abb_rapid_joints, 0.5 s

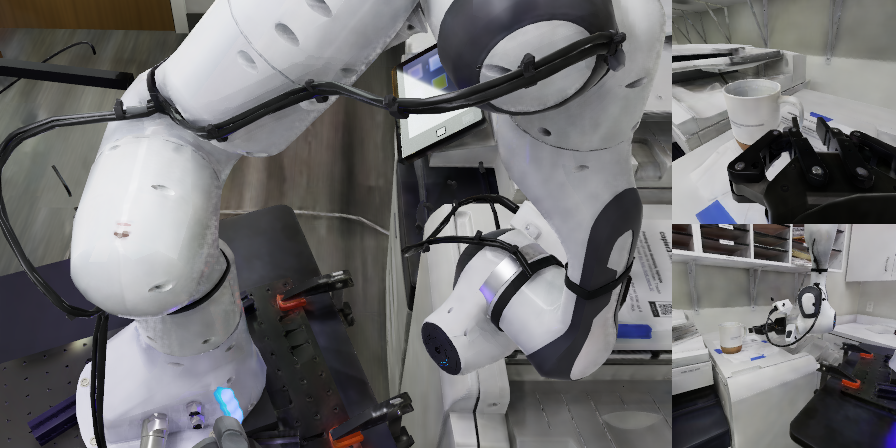R joints -21 39 7 -140 150 104 -5, 579 -17 80, 95 25 -19, 26 -97 1, 31. Camera -11 -460 839, 24 63 -74, 93 -36 0
MoveAbsJ [-21.2,39.0,6.8,-139.8,150.2,104.4,-5.3], vmax, fine, tool0;
g_MoveTo 30.7;

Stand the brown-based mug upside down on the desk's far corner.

MoveAbsJ [-21.4,47.4,9.2,-130.1,150.9,103.3,-6.5], vmax, fine, tool0;
g_MoveTo 30.6;
